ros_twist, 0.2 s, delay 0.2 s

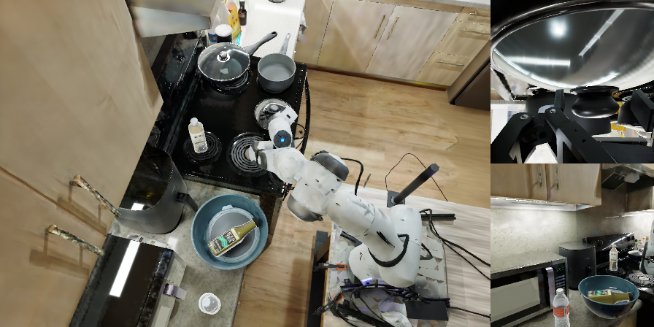R 475 -608 46, 18 -80 -57, 98 21 1, 67. Camera 425 314 1290, 9 -44 -89, -98 -19 -1

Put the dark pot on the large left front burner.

twist: {linear: {x: -0.046, y: -0.124, z: 0.167}, angular: {x: 0.24, y: -0.10, z: -0.12}}
gripper: {position: 0.044}
